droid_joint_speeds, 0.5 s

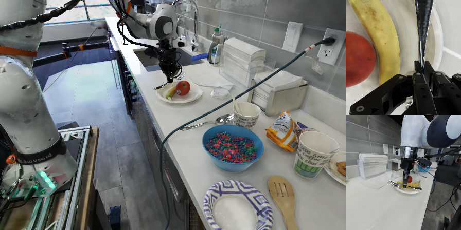R joints 27 27 14 -109 -9 136 13, 481 409 50, 1 -1 -100, -54 84 -1, 9. Camera 296 -535 472, 16 82 -55, 97 -22 -4

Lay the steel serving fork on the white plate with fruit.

[0.00, 0.05, -0.01, 0.02, -0.02, 0.03, 0.01, 0.99]
